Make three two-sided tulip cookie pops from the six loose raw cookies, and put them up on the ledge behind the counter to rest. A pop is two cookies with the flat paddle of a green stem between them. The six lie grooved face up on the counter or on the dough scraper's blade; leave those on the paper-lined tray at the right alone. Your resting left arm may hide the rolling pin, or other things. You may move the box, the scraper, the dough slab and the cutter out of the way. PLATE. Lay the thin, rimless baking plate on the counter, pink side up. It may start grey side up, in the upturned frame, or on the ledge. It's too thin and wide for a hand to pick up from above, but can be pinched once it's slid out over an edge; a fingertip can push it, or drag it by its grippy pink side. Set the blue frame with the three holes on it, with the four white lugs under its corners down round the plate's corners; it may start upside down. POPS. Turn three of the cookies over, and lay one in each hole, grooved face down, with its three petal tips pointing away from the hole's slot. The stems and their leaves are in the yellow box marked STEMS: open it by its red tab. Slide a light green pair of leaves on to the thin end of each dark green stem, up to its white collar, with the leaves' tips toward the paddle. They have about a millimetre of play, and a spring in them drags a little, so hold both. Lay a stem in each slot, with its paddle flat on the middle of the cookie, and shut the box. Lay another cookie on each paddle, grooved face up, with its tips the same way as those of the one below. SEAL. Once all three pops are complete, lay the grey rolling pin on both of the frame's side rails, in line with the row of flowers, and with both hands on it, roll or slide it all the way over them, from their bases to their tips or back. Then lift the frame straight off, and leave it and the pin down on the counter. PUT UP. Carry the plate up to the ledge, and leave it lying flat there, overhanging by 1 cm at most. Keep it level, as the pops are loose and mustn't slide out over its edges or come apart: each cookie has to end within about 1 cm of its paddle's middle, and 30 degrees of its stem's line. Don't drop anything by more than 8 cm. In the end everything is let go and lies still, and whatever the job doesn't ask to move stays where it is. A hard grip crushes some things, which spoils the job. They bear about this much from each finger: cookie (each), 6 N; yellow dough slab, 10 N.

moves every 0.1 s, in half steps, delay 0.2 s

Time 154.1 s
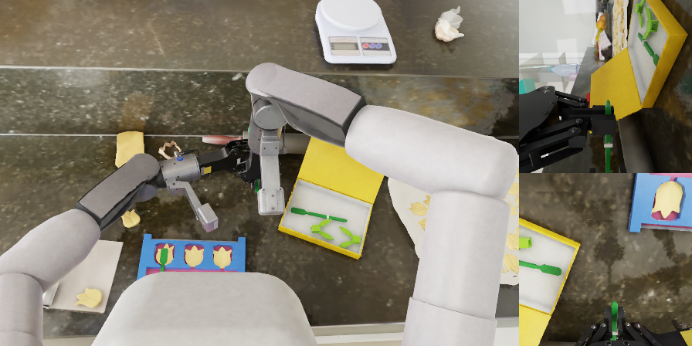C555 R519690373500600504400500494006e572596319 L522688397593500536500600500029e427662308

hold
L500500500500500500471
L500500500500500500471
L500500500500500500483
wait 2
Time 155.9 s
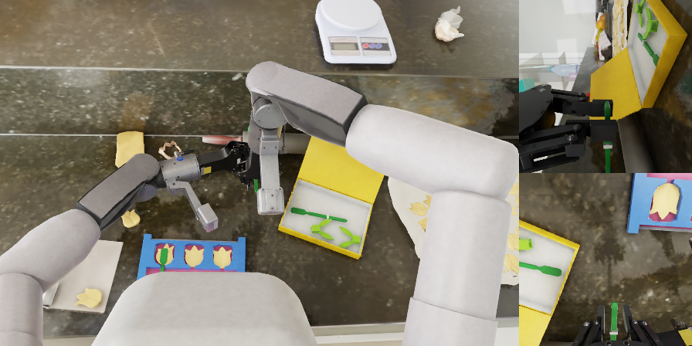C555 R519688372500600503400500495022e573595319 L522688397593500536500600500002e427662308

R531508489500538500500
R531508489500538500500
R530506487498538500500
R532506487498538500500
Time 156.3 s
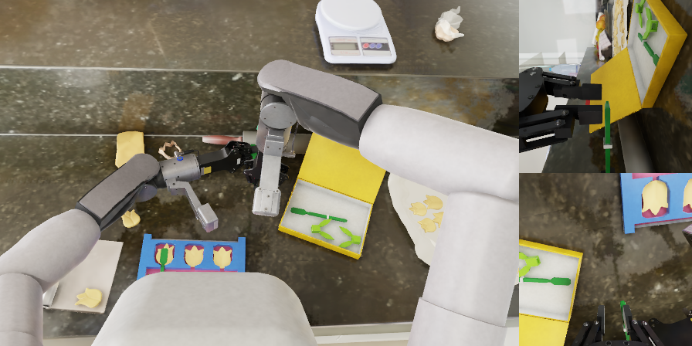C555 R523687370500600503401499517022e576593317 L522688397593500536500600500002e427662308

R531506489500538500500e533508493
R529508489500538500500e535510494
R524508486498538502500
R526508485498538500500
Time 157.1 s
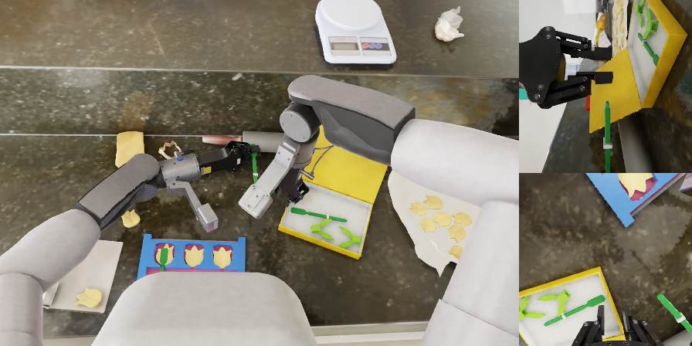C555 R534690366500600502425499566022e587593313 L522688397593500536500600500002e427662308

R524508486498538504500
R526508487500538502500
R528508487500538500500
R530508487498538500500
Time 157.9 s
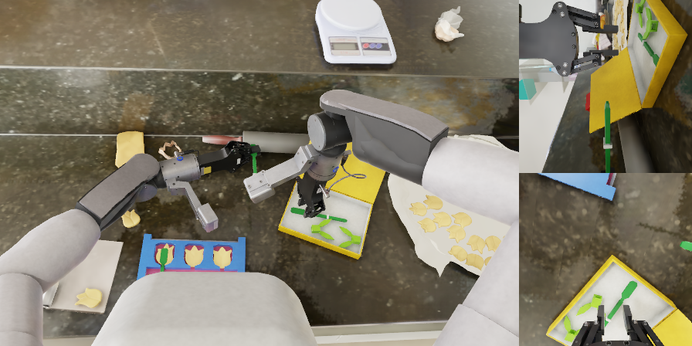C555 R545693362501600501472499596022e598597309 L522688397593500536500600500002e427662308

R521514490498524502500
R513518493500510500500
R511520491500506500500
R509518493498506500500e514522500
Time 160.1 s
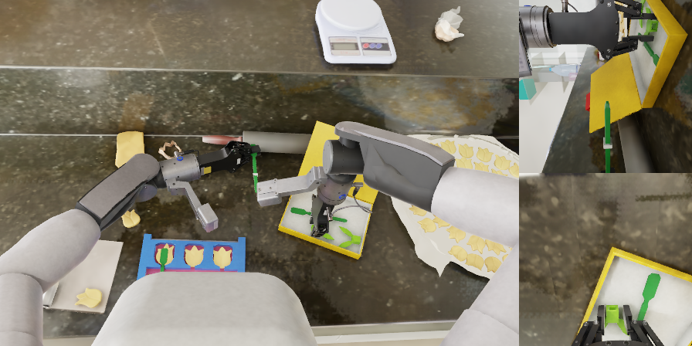C555 R552707359500600500501500600018e606609308 L522688397593500536500600500002e427662308

R500500502500500500486
R498500500500500500486
R496474502
R496450504
R491444509502492500490
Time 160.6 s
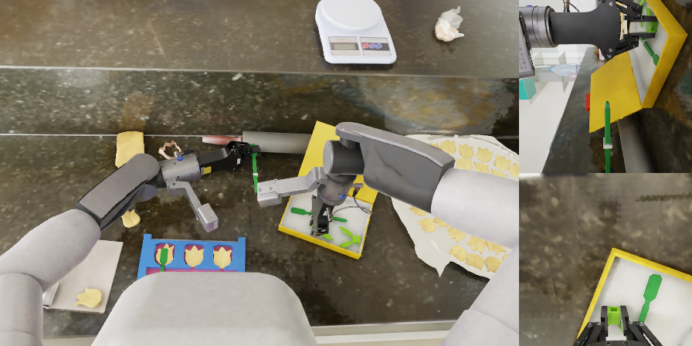C555 R552707358500600500501500600014e606609308 L522688397593500536500600500002e427662308

R487452507502484500490
R484468502502474500490
R482480502502468500490
R480490496500464500490
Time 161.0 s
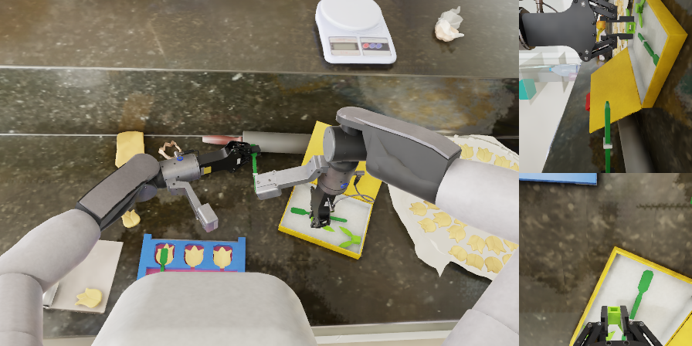C555 R550698359499600500493500600014e605605307 L522688397593500536500600500002e427662308

R478492496500462500490
R478492496500462498490
R478490496500464498490
R478490498500464500490
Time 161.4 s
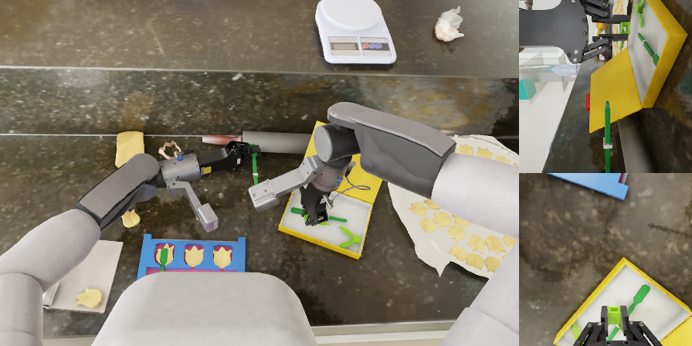C555 R546696358499600500467500595014e603603308 L522688397593500536500600500002e427662308

R480490498500462500490
R478490500502462500490e479478504
R476490499502462500490e477476504
R480490498502464498490
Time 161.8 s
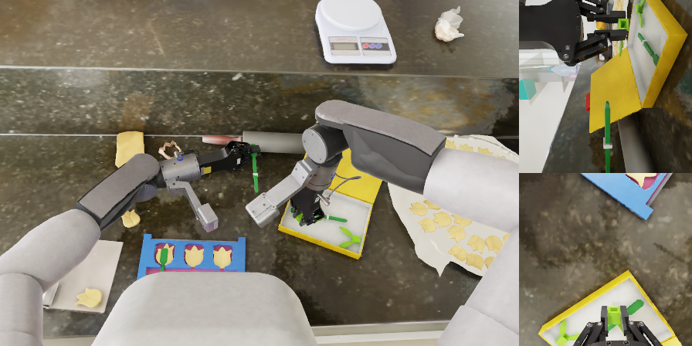C555 R541694357499600499443500582014e600601309 L522688397593500536500600500002e427662308

R482490498500464498490
R480490498500462500490
R476488499500462500490
R476490497500464500490
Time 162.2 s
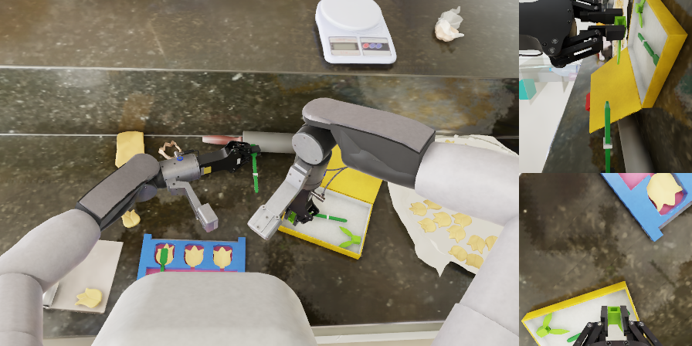C555 R537693356500600499423500564014e596598310 L522688397593500536500600500002e427662308

R476492497500462500490e475480503
R478492498500462500490e475478503
R482490500502464498490
R480490500502464500490
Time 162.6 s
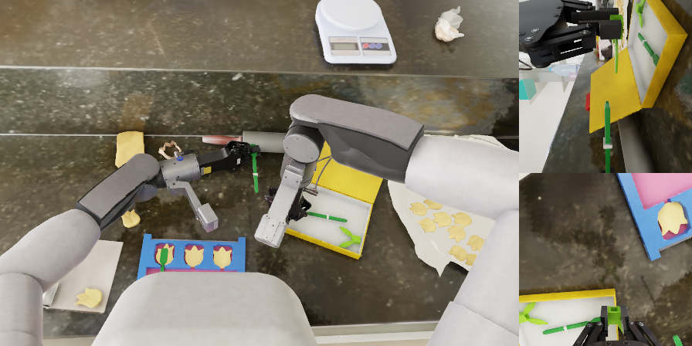C555 R532691355500600499408500540015e593596312 L522688397593500536500600500002e427662308

R476490497500462500490
R476490497500462500490
R476492497500464500490e475484503
R470494503500470500490e467482505
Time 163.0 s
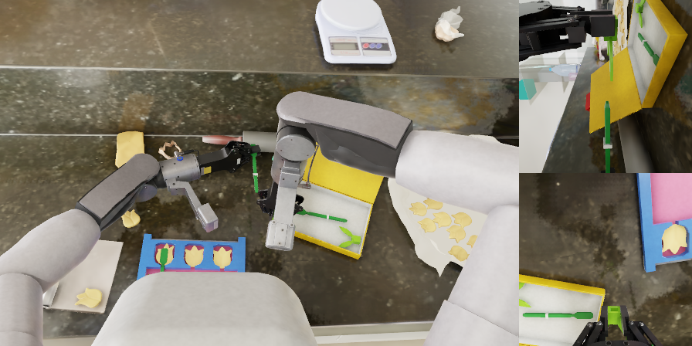C555 R529689355500600499401501514015e589595313 L522688397593500536500600500002e427662308

R469492511502478498490
R472496521502490500490
R475498525
R481500524
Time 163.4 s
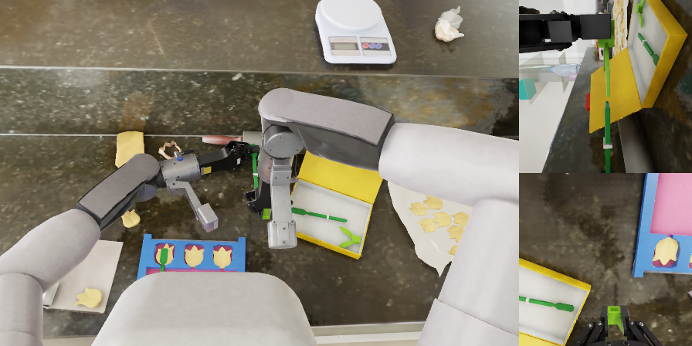C555 R523688355501600499400501495015e583593314 L522688397593500536500600500002e427662308

R489500513e475492503
R495500512e480492502
R502498516
R500498518
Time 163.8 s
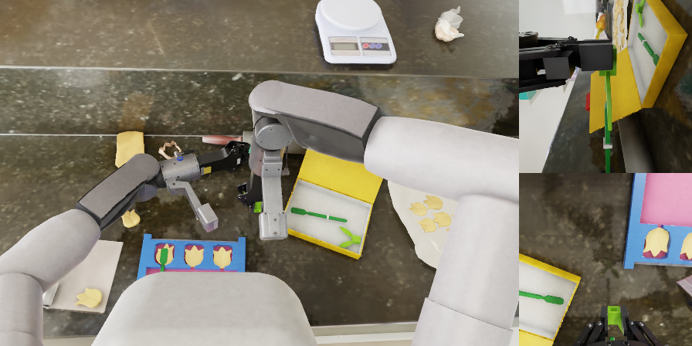C555 R519688359500600499400500494015e579593316 L522688397593500536500600500002e427662308

R500502516
R500502516
R500502514
R501500510
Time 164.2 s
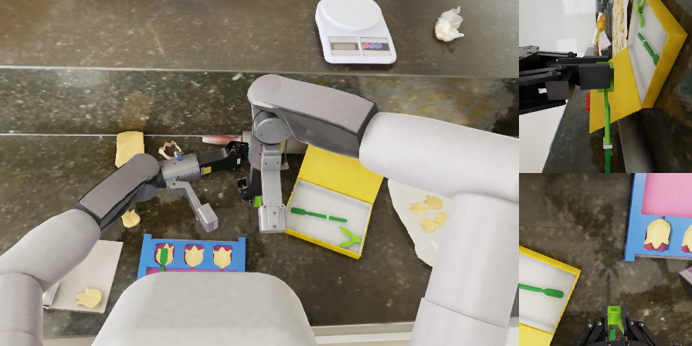C555 R519688362500600500400500494015e577593317 L522688397593500536500600500002e427662308

R502500504
hold
hold
hold
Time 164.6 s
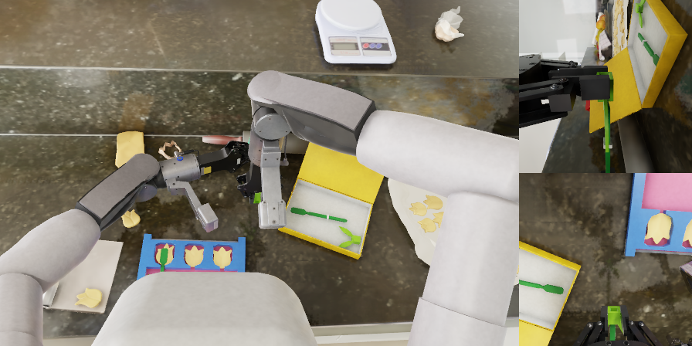C555 R519688364500600500400500495015e576594317 L522688397593500536500600500002e427662308

R502504502
R503506506
R503504508
R501502508
R499500508
R499500508
R499500510
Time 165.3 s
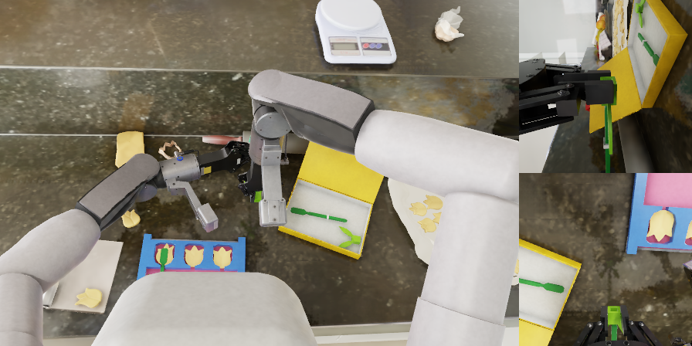C555 R519689365500600500400500495015e576595318 L522688397593500536500600500002e427662308

R499500512
R499500512
R500500514
R500500514
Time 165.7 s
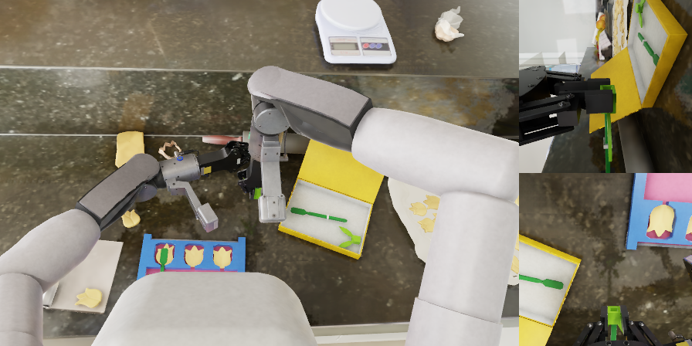C555 R519688367500600500400500494015e575595318 L522688397593500536500600500002e427662308

R500500514
R500500514
R500500514
R500500514
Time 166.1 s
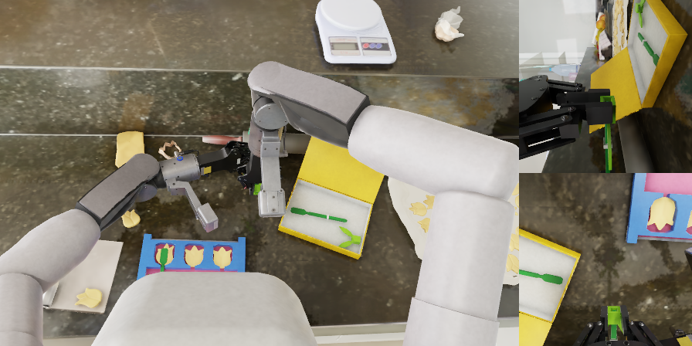C555 R519688370500600499400500494015e573596319 L522688397593500536500600500002e427662308

R500500514
R500500516
R500500514
R500502514
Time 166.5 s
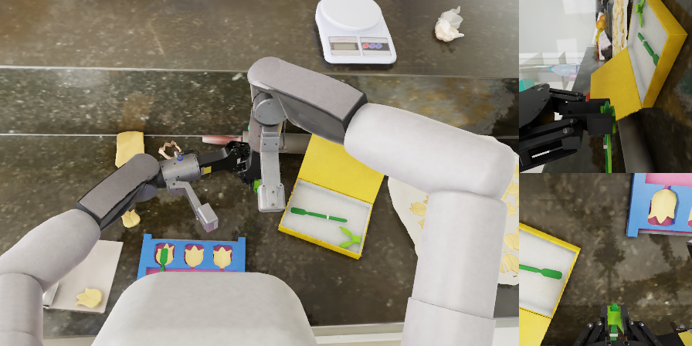C555 R519688372500600499400500494015e572597320 L522688397593500536500600500002e427662308

R500500514
R500500514
R500500514
R500500514
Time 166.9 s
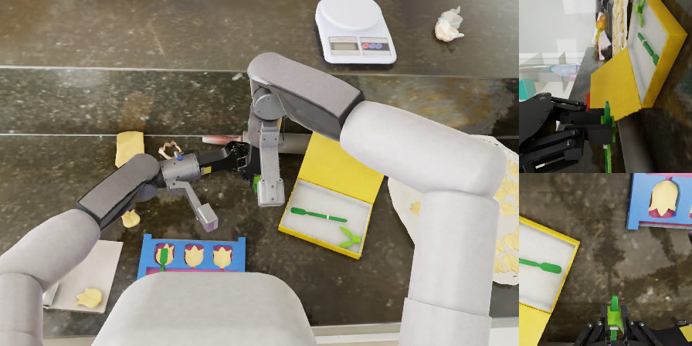C555 R519688375500600499400500494015e570598321 L522688397593500536500600500002e427662308

R500500514
R501500510
R500500500500500500490 L502498496
R500500500 L504498496
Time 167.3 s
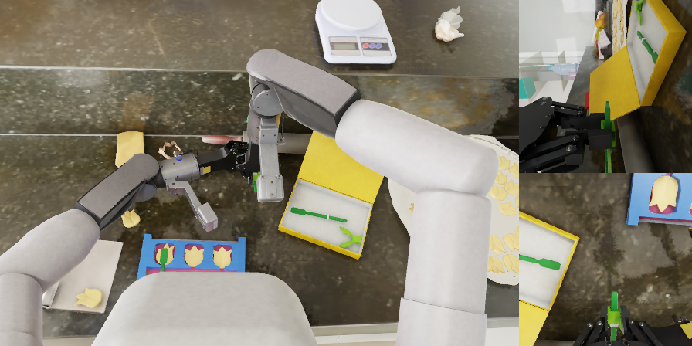C555 R518689376500600499400500494015e569600322 L522688398593500537500600500002e426662308

L504498496
L502498498
L502498498
L502498498500502500529
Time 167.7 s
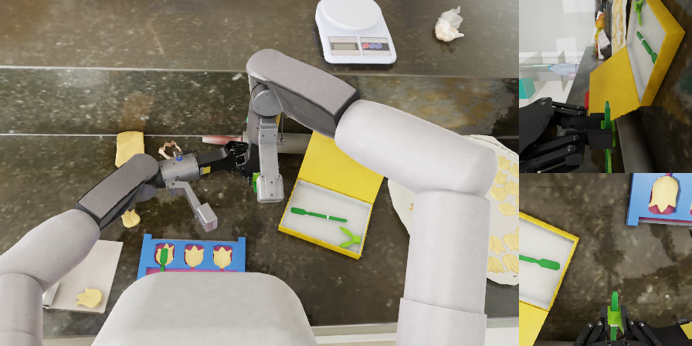C555 R518689376500600498400500494015e569600322 L521688397593500537500600499002e427662308

L504498498500502500529
L500502502502498500522
L493506505502498502505
L496506502
L496502504
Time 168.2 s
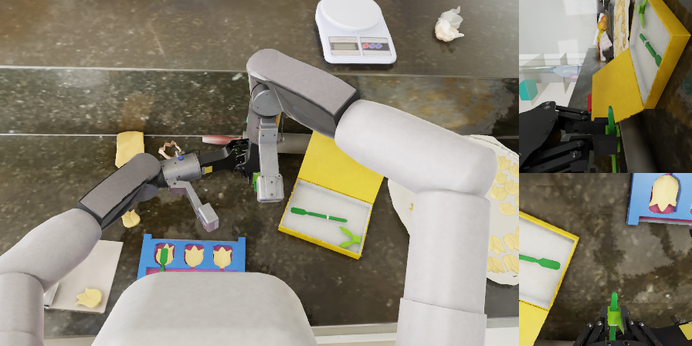C555 R518689376500600499400500494015e569600322 L523687397593499536501600500029e427662308

hold
R503502470
R506504440
R508502428
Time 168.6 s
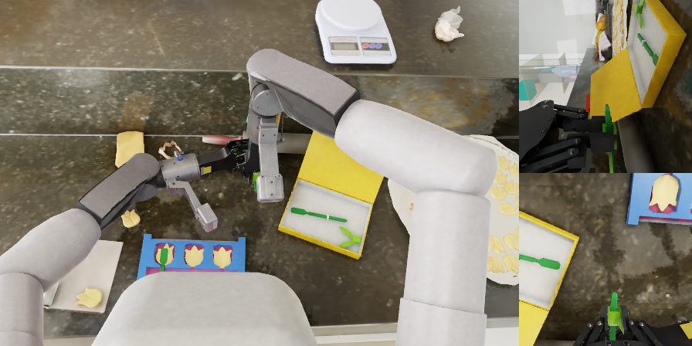C555 R519689376500600499400500494015e569599321 L522688397593500536500600500029e427662308

R503506430
R502512428
R502514430
R502514430
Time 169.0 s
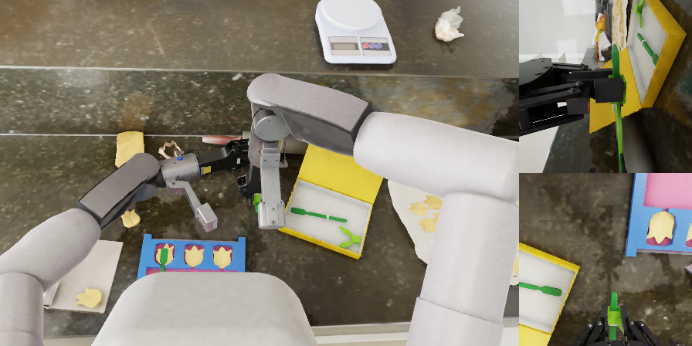C555 R519691363500600499400500494015e576595318 L522688397593500536500600500029e427662308

R500514428
R500514430
R500516430
R500516428e523504492
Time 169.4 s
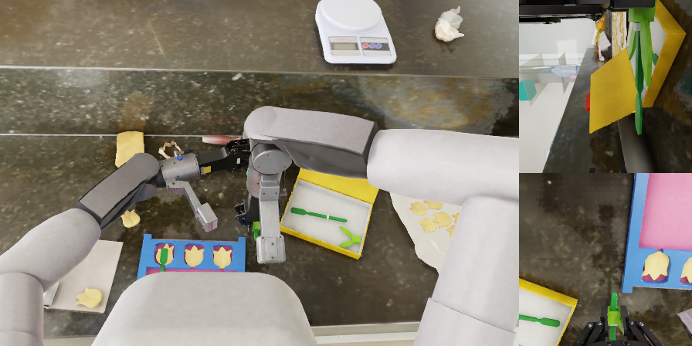C555 R519694349500600499400500494015e581593315 L522688397593500536500600500029e427662308

R499516432e521506496
R485516432
R475518431
R478512445
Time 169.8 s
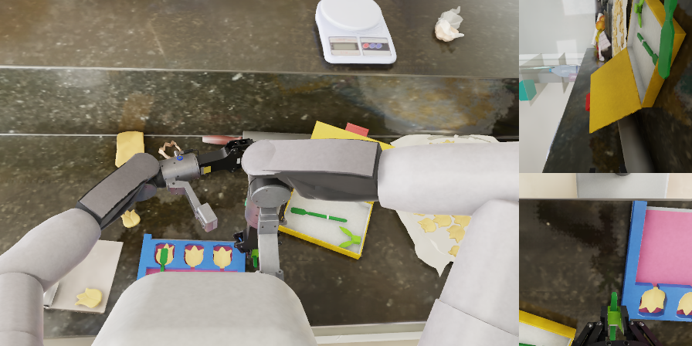C555 R518697336500600499400500495015e584592314 L522688397593500536500600500029e427662308

R466512456500500500490
R450514460
R457512465500500500490
R452510475500502500490
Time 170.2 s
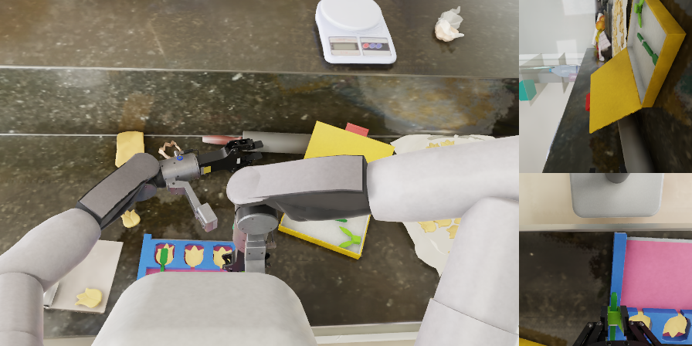C555 R512700327500600500400500496015e580592315 L522688397593500536500600500029e427662308

R440508481
R435508483500500500490
R461506490
R471506493500500498490
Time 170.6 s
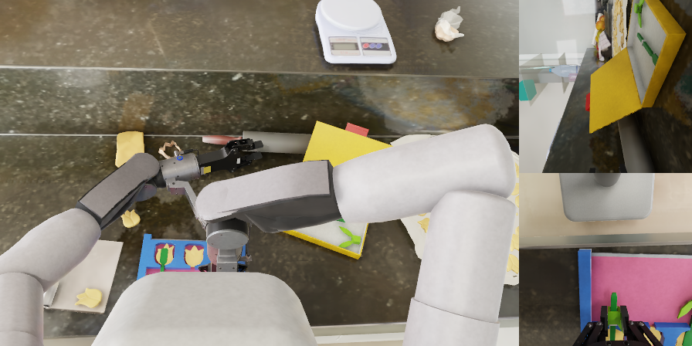C555 R501701322499600500400499498015e571593318 L522688397593500536500600500029e427662308

R469506493
R467504492500502500490
R473504493
R478502496
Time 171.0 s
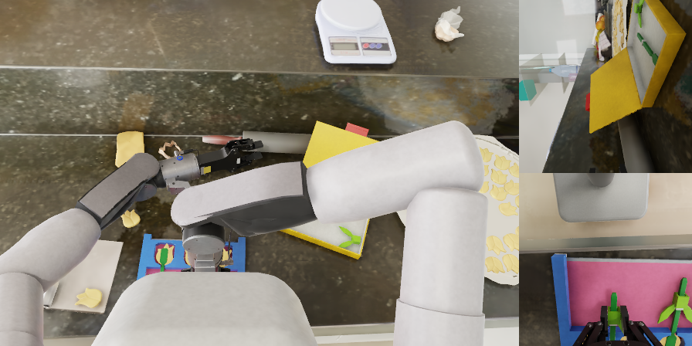C555 R495703321500600500400500499015e563594320 L522688397593500536500600500029e427662308

R483502494
R484502496
R485502494e491514507
R485502494500502500490e493516507
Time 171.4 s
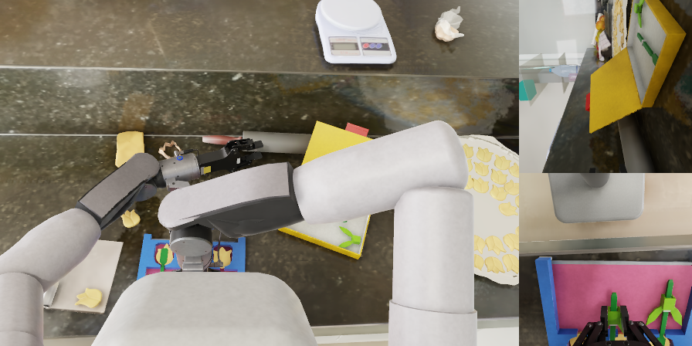C555 R491703320500600500400500500015e560595320 L522688397593500536500600500029e427662308

R485502494
R492502497
hold
hold
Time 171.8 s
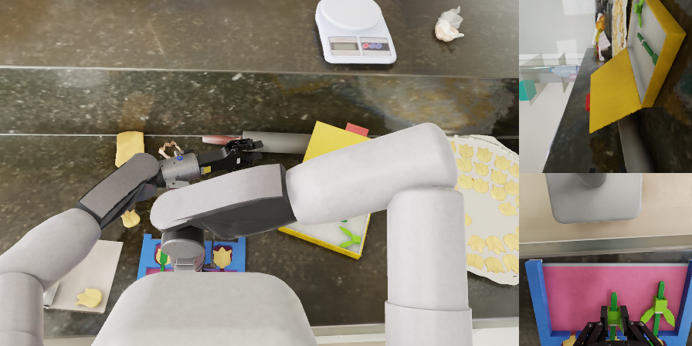C555 R488703320500600501400500501015e558597321 L522688397593500536500600500029e427662308

hold
R498508496
R499514494500498500490
R501518494
R504518496
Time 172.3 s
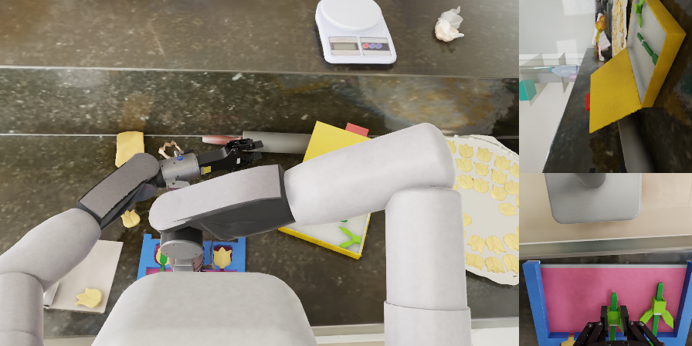C555 R487704319500600501400500500015e557598321 L522688397593500536500600500029e427662308

R502512498
R500508498
R500506500e501516506
R502506500e505516507
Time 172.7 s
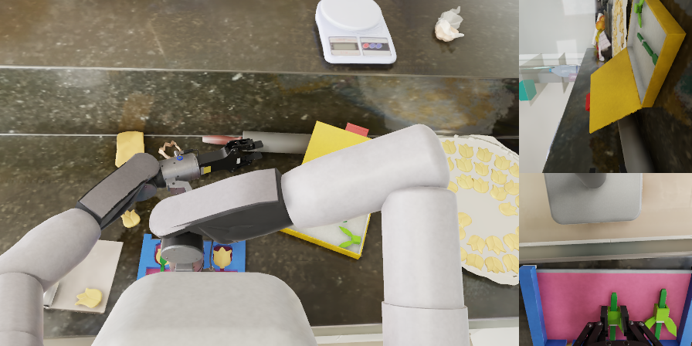C555 R487706319500600500400500500015e557599322 L522688397593500536500600500029e427662308

R500504498500500500514
R500500498500500500507
R500500498500500500506
hold
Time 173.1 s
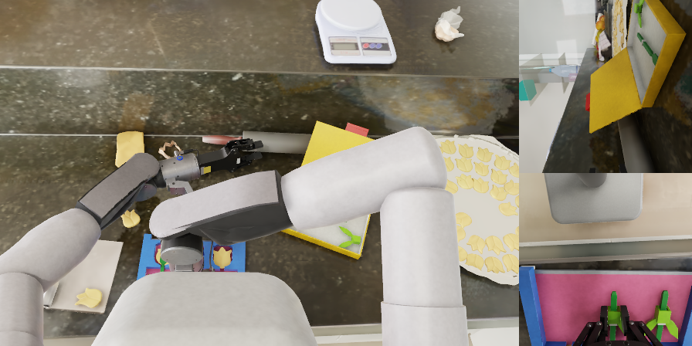C555 R488707319500600501400500500019e557601323 L522688397593500536500600500029e427662308

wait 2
R502470500500498500500
R506440503
R524446517502484502491
R545470527502472502491
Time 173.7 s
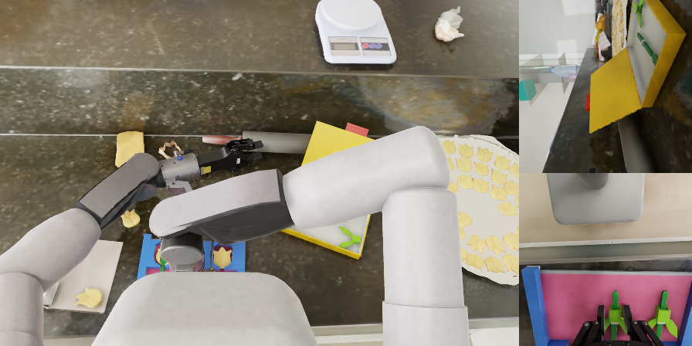C555 R488704318501600500400501499022e559600322 L522688397593500536500600500029e427662308

R565488531500468498494
R569494532500466498500
R544498521500482500500
R544498521500482500500e534484486
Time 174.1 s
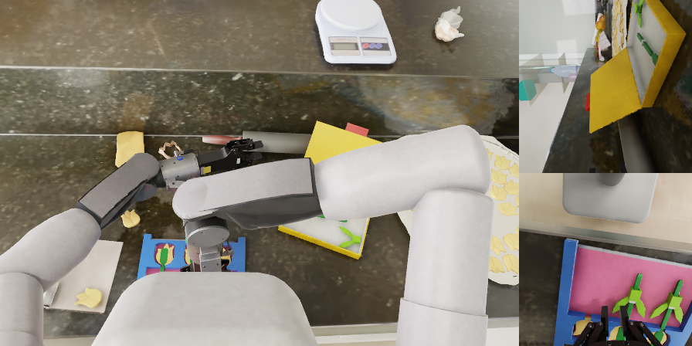C555 R497698323500600501402500478014e568596320 L522688397593500536500600500029e427662308

R558498526500468500500e544486483
R546498521500480498500
R544498521500484500500
R556500526500472500500
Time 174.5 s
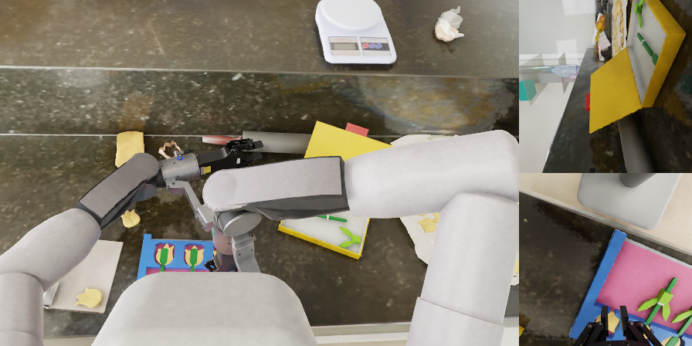C555 R507698327500600501408500461014e576595318 L522688397593500536500600500029e427662308

R548500523500480500500
R546500523498482500500
R557502528498474500500
R551502528500480500500
